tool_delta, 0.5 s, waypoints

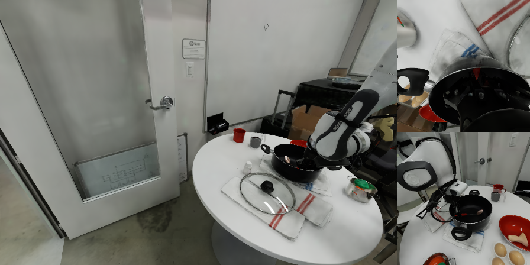R 550 551 633, 0 99 12, -100 1 -7, 16. Camera 605, 1 47 88, 100 -3 0

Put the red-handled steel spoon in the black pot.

R492502510499499501523
